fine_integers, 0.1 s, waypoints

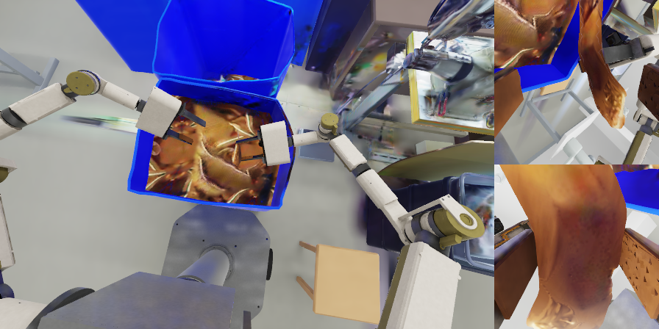R 499 -74 121, -29 95 -15, -74 -32 -59, 58. L 516 85 188, -8 -80 -59, 48 -55 68, 84. Camera 260 -132 816, 26 4 -96, 16 -99 0
49893,-7429,12070,-17201,5598,8911,5795,51632,8524,18762,21648,5136,-3701,8400

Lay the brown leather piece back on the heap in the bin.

48588,-5614,17070,-13264,6591,10027,5291,52188,5068,17762,19336,5916,-4289,8400
